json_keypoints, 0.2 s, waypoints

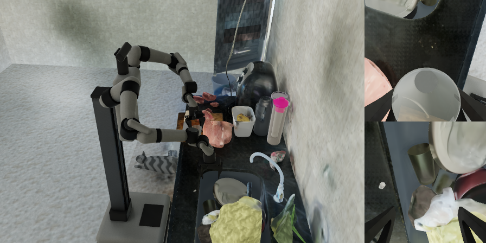R 496 -375 232, 10 -19 -98, 99 2 10, 74. L 398 -82 289, 19 -51 -84, -93 -37 2, 54. Camera 504 -1525 1339, -10 82 -56, 99 13 0
{"right": {"points": [483.4, -352.6, 349.4, 448.9, -376.3, 227.6, 542.2, -374.0, 236.8]}, "left": {"points": [376.0, -20.8, 389.8, 364.0, -95.8, 289.7, 432.9, -68.2, 288.3]}}

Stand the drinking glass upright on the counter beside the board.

{"right": {"points": [492.6, -387.7, 286.4, 457.1, -412.7, 165.1, 550.7, -410.5, 173.7]}, "left": {"points": [365.1, -62.2, 341.8, 371.7, -126.8, 239.5, 402.9, -114.7, 239.3]}}
